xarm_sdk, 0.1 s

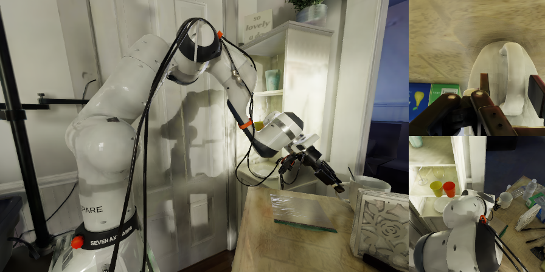R 680 -243 148, 24 -68 -69, 94 34 -1, 41. Camera 4 -437 452, 52 83 -20, 84 -54 -3
arm.set_servo_cartesian([679.9, -243.0, 147.8, -179.2, 46.1, 110.3])
arm.set_gripper_position(397)

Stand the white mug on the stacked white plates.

arm.set_servo_cartesian([687.2, -241.7, 141.9, -180.1, 45.0, 109.7])
arm.set_gripper_position(396)
